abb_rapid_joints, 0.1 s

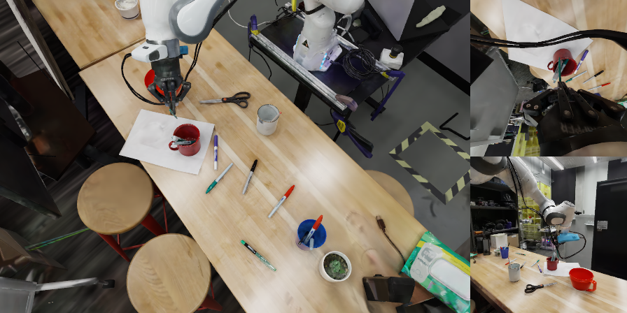R joints 4 14 -13 -113 43 135 -91, 663 -16 185, 32 40 -86, -79 61 -2, 5. Camera 886 531 962, -30 -34 -89, -75 66 0
MoveAbsJ [4.2,14.2,-12.8,-112.9,42.9,135.3,-90.7], vmax, fine, tool0;
g_MoveTo 4.8;

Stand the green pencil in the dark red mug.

MoveAbsJ [5.1,7.5,-8.4,-124.3,64.3,150.8,-92.7], vmax, fine, tool0;
g_MoveTo 0.0;
